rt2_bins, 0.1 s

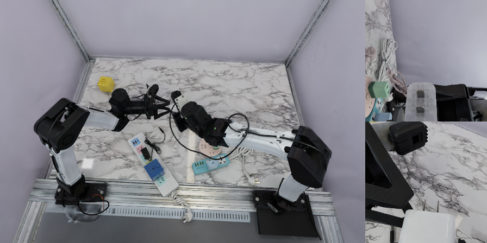R 303 15 178, 68 53 -51, 62 -78 1, 44. L 323 59 177, 6 -100 2, 0 2 100, 54. Camera -114 -29 872, 47 3 -88, 4 -100 -1

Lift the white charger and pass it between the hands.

0 128 128 128 128 128 128 255 128 127 128 128 128 128 109
